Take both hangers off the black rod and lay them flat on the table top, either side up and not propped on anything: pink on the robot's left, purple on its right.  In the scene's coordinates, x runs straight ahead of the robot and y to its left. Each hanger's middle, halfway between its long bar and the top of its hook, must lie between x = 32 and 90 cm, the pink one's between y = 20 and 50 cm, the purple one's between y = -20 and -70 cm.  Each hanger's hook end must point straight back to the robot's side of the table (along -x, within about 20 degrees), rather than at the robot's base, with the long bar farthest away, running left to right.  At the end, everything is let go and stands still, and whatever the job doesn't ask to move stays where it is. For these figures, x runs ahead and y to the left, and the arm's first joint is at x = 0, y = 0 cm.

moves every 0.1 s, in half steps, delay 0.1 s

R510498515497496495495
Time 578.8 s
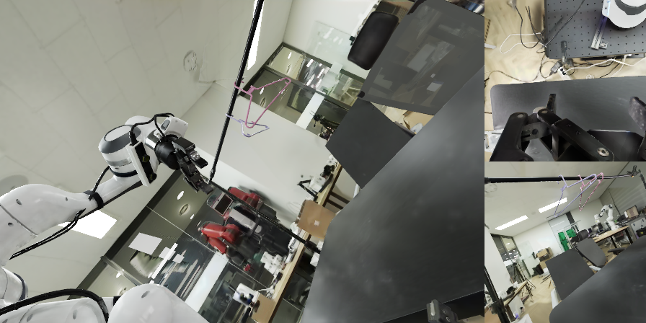C489 R524465383485593467464526590089e420406369

R519496529495492489495
R543490564488480479485
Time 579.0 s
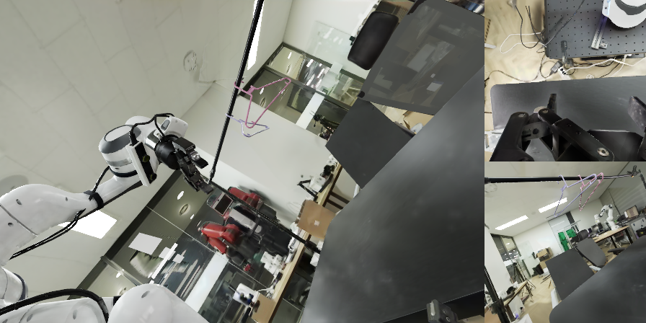C489 R524465383486593467464527589086e420406369

R561484591480472470488
R578480617473466460478
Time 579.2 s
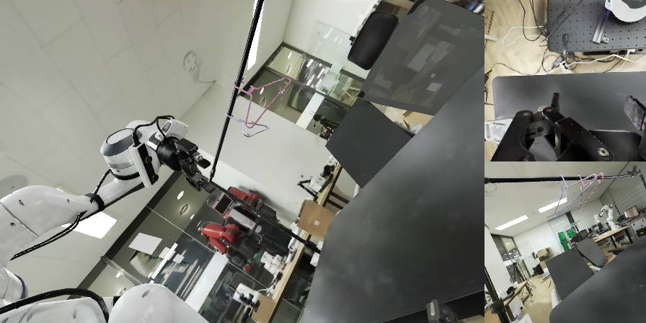C489 R526465386490593466462528588081e420406370

R589476634470462452487
R598474643469458451478
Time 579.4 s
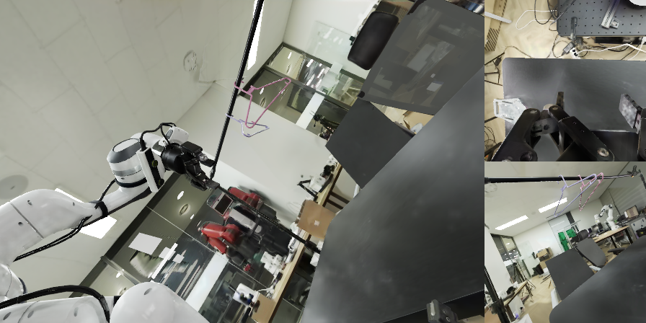C489 R531464394502592460457537582071e421406371

R601472646469458451487
R604470647469458451486
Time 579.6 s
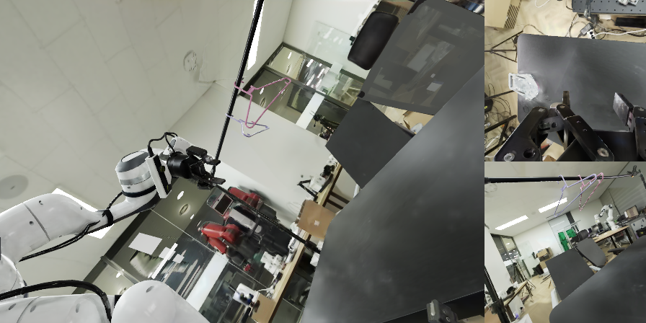C489 R539462408523585453453552571056e423405373

R607470648472458452491
R607470652472458452495
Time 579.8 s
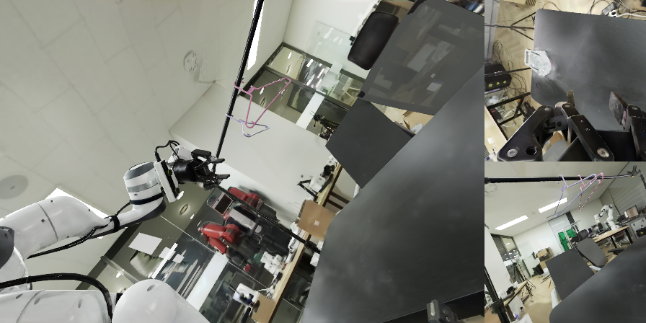C489 R544460416535579450453561563049e425404375

R605470653472458452500
R604470656472458452500
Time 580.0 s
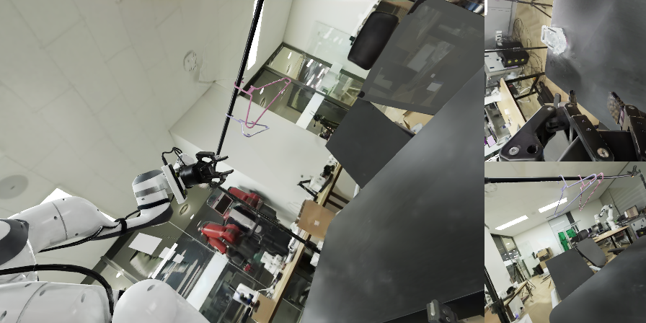C489 R551458427551570449454572553044e429402378

R605472658474458453500
R608472659474458453500
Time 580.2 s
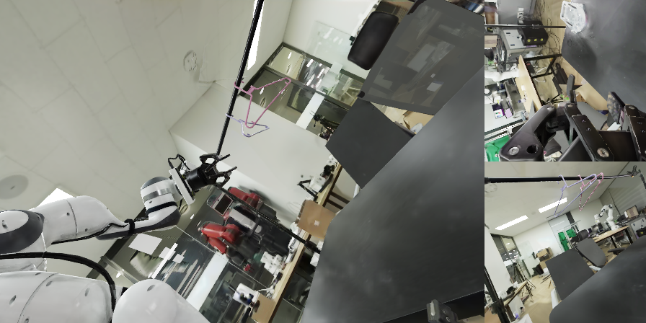C489 R560455441568555451460584538044e435401383

R609472658474458453500
R610474660475458454500
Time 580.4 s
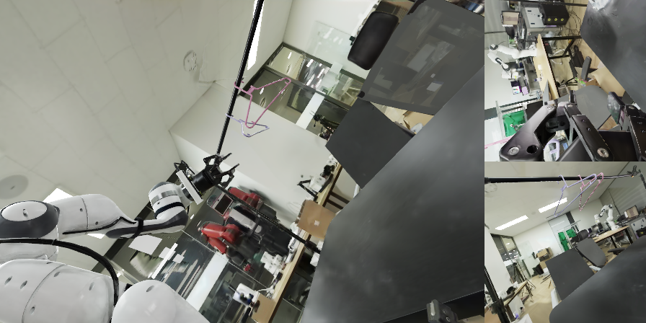C489 R567453452580541456468591526044e441400387

R611476661477456453500
R605478653480458459500
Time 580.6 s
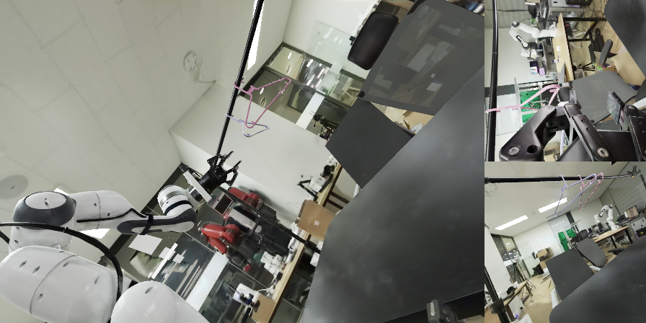C489 R574451463589527463478596515044e449400392

R599480645480462461500
R579484615485472470500
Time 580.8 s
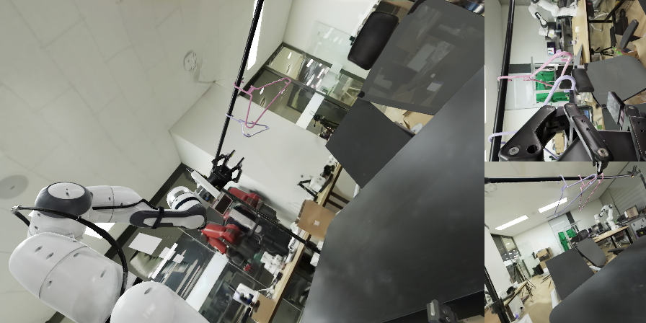C489 R579449472594516471485599508044e455400395

R561486588490480476500
R538488555497488486500
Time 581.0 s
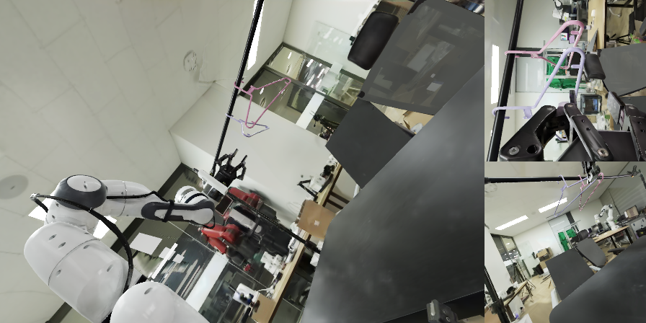C489 R586449482598505481495600500044e464402398

R522486531500494491500
R510484515502498495500
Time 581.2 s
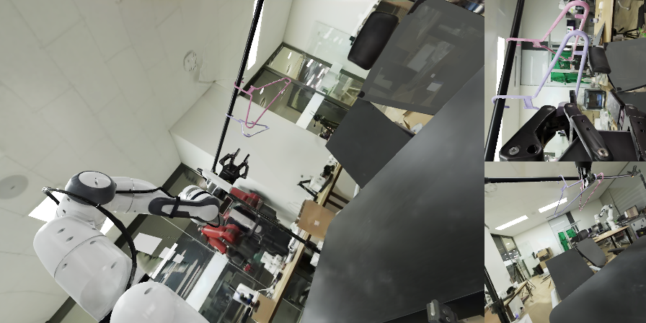C489 R589449486599502483497600499044e468403400

R504484509
R503486505
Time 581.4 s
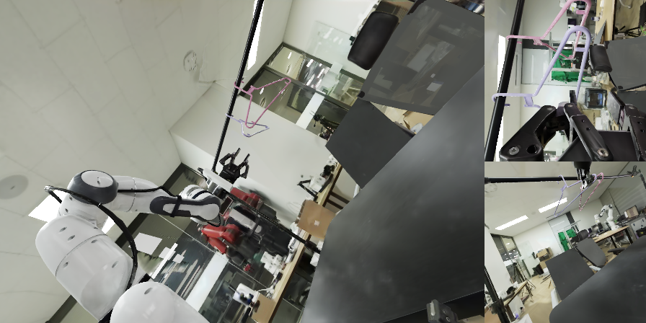C489 R590449487599502484498600499044e469403400

R503490505
R504492503
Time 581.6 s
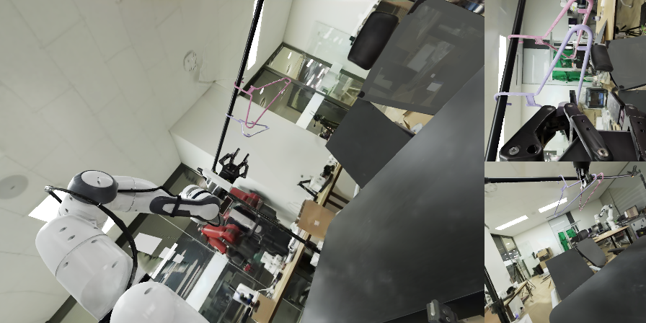C489 R590448488599501484499600499044e469403400

R504498500
R504500500
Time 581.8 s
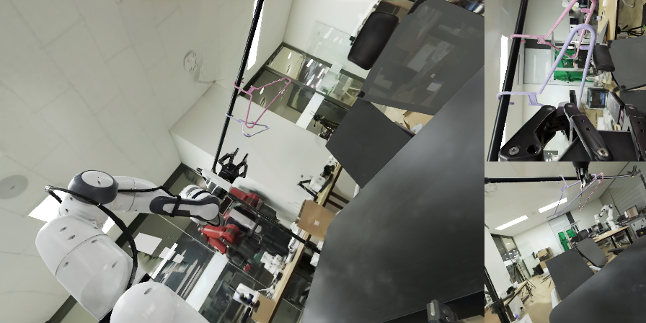C489 R590447488599500484500600499044e469403400

R504502500
hold
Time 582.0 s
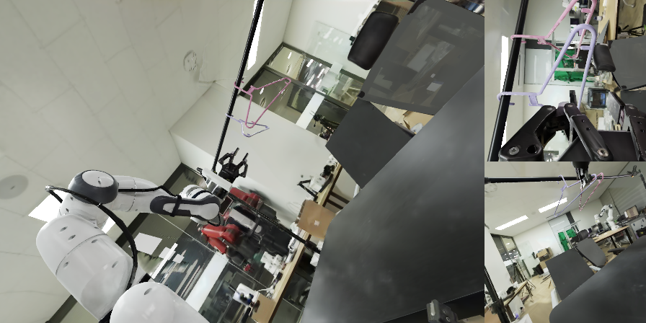C489 R590447488599500484500600499044e469404400

hold
hold
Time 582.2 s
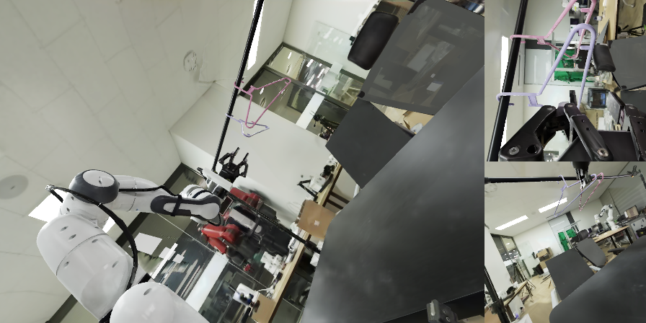C489 R590447488599500484500600499044e469404401

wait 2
R516500496
R532502493
R567504487
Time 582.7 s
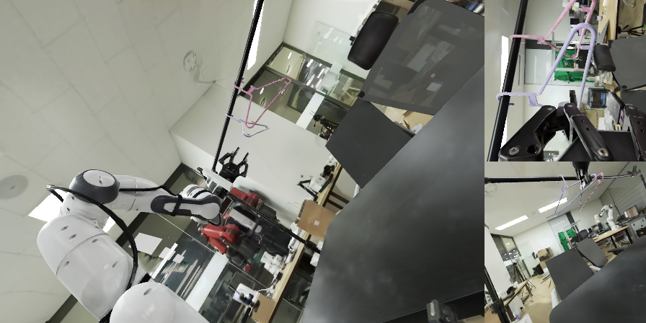C489 R591447488599500484500600499044e470404401

R597508483
R611510485
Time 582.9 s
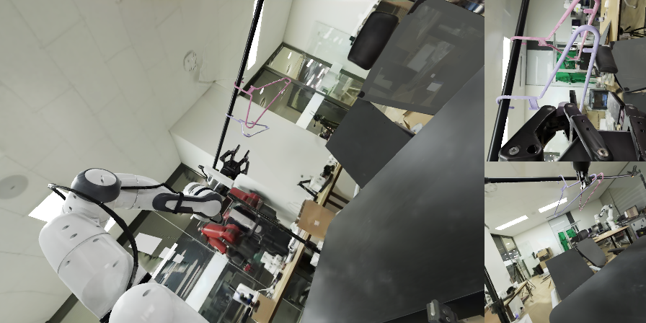C489 R593446487599499484501600499044e471404401

R613512489
R594512496
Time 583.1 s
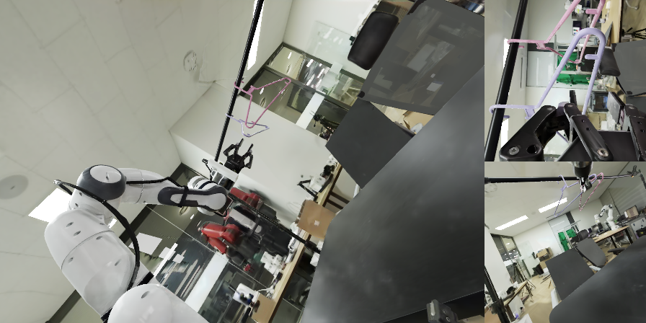C489 R603447484598498483502600499044e476406401

R575508503
R546506508
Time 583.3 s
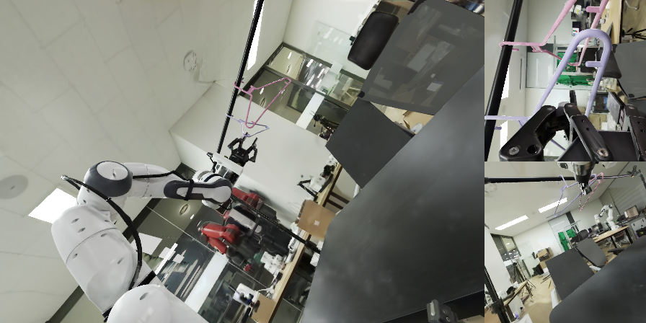C489 R610447482598499482501600500044e480407401

R524504513
R511502513497496504500
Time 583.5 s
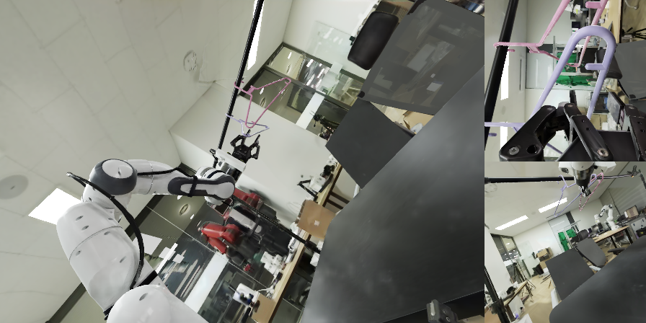C489 R614448482598499482501600501044e483408402

R504502512497496504500
R501500511497496504460
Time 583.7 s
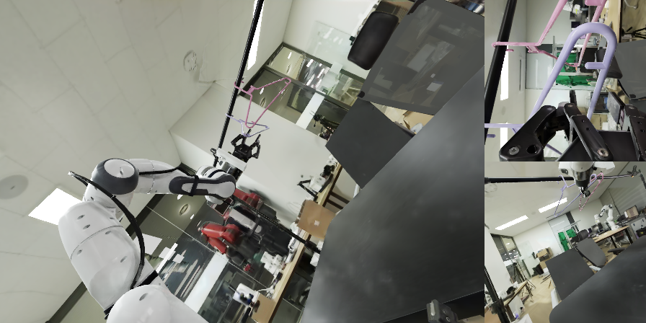C489 R614448482598499482501600501044e483409402

R500502509497496504460
R501502506496496502460
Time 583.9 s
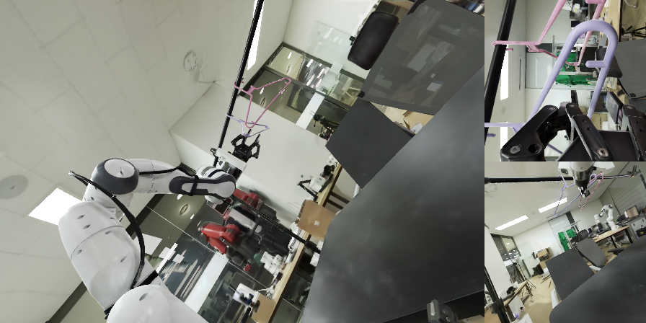C489 R614448483599500483501600501037e483409402

R499502503496498502469
R500500500498498501478
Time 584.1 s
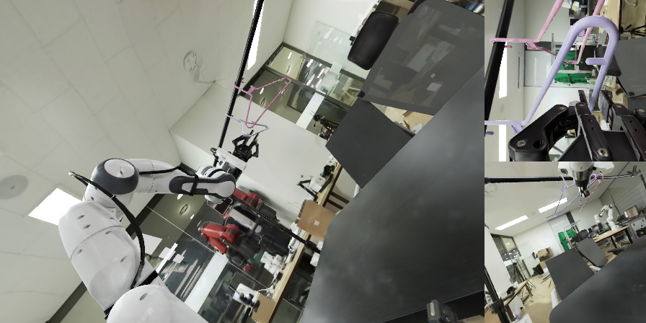C489 R615448483599500484500600501018e483409402

R498498501498500501487
R497498499500500500493
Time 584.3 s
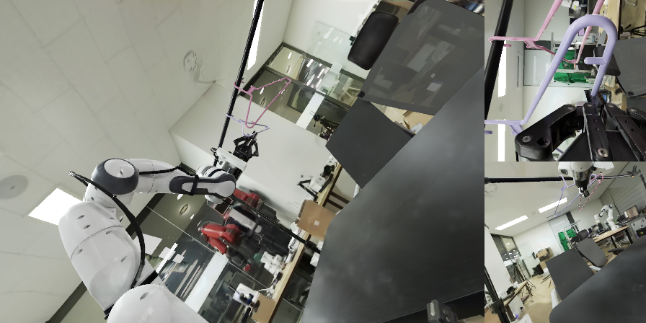C489 R615448484599500484500600500008e483409402

R497498499500500500493
R496498497500500500493
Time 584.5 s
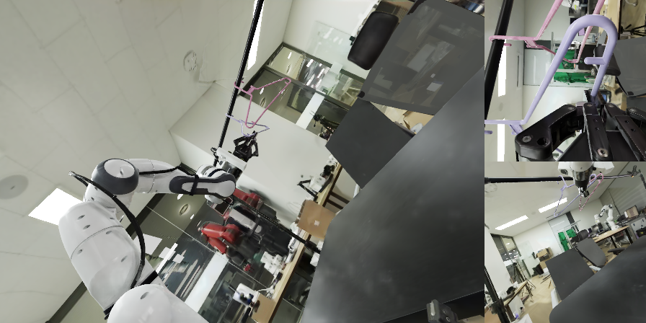C489 R615448484599500484500600500008e483409402

R498498496
R498498496
R498498496
R498498496
R498482496
R498466496
R496450497
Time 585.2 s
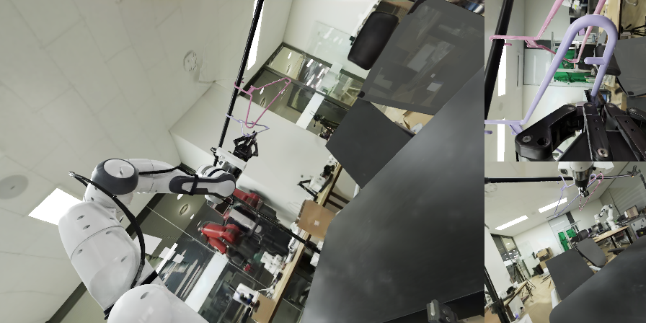C489 R615448484599500484500600500008e483409402

R496444497
R498458496
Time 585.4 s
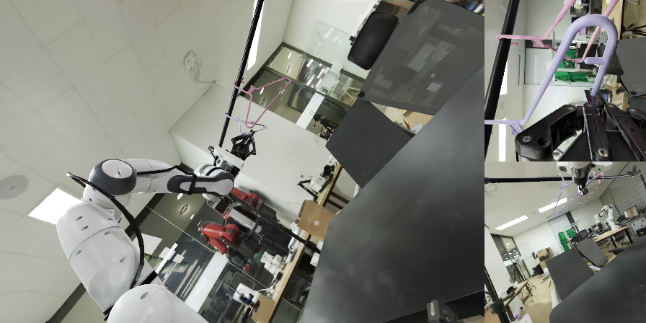C489 R615445484599500485500600499008e482408402

R498478496
R500496496
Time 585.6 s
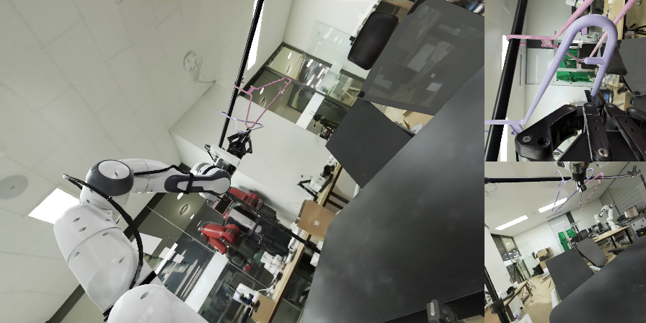C489 R614440484599499485501600499008e481407401

R502506495
R502506495
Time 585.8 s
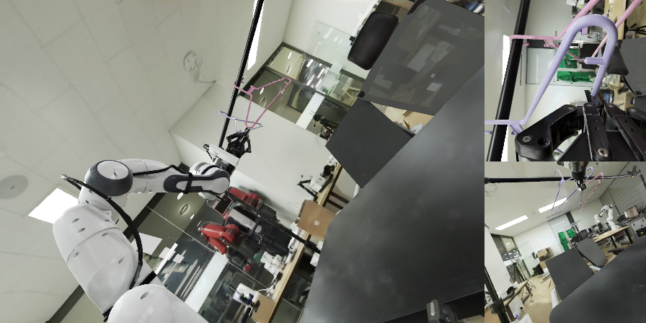C489 R614439484599499485501600499008e480407401

R502506495
R501506497
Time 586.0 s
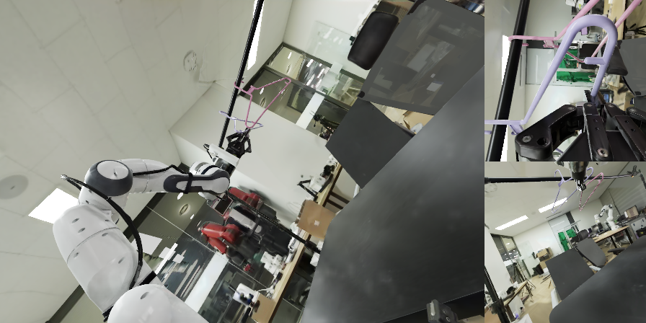C489 R614439484599499485501600499008e481407401

R501504497
hold
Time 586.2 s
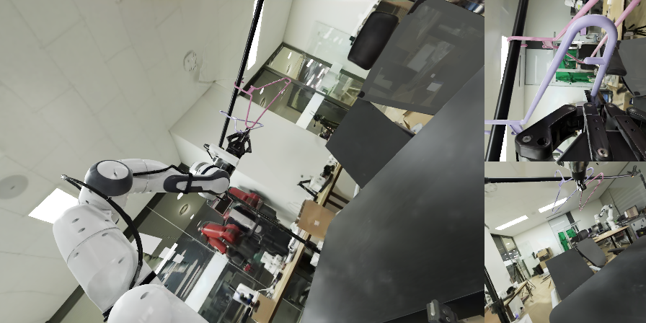C489 R614439484599500484500600500008e481407401

hold
hold
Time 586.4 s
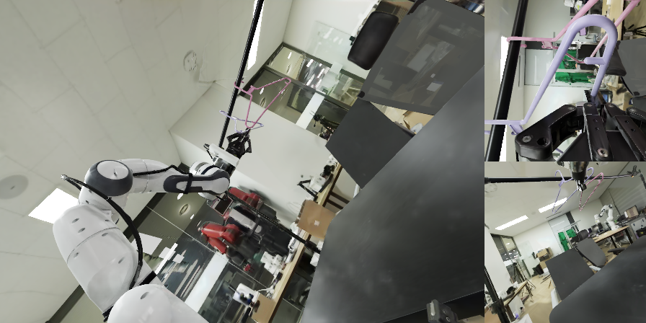C489 R614440483599500484500600500008e481407401

hold
hold
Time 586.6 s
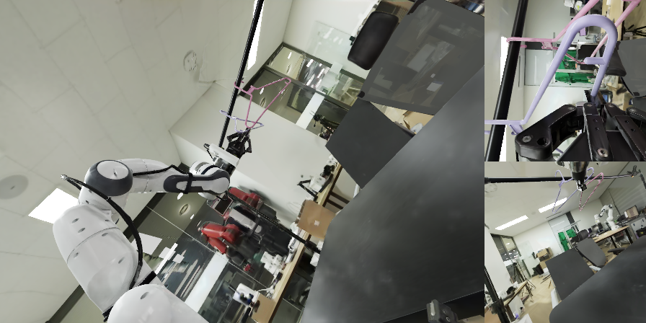C489 R615440483599500484500600500008e481407401

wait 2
R486502494
R471504486
R445504469
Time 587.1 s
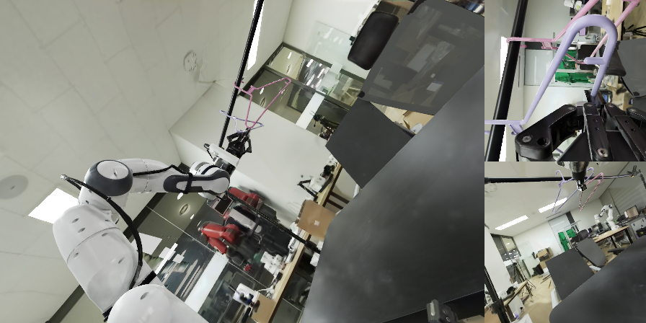C489 R615440483599500484500600500008e481407401

R419500453
R399502441501502497493
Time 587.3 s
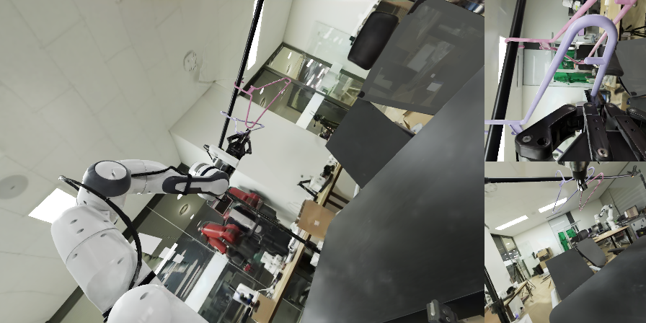C489 R613441483599501484499600500008e480407401

R386502432504502496493
R382540433513510491493
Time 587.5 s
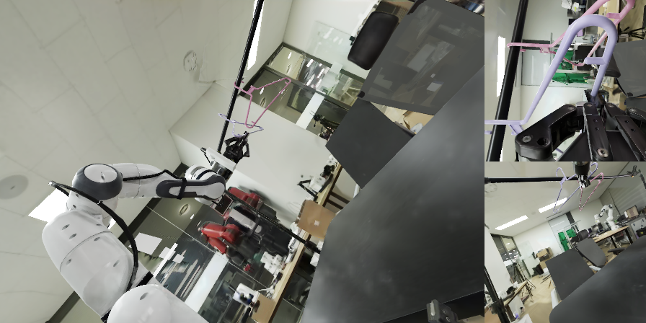C489 R606441480599502484498600499008e473404399

R384578437522518487493
R387614444530528483493
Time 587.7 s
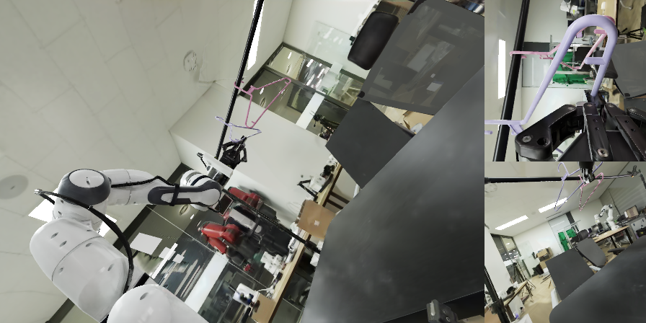C489 R599444477598502482498600502008e467402397

R390634454535532480493
R402644459539534480493
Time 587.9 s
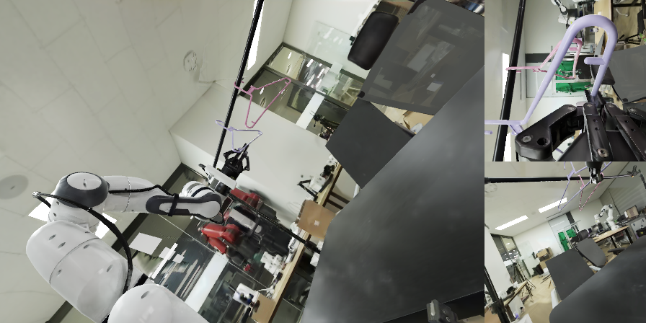C489 R591453472597501475501600509008e466402398

R415648464544536480493
R438652460548540480493
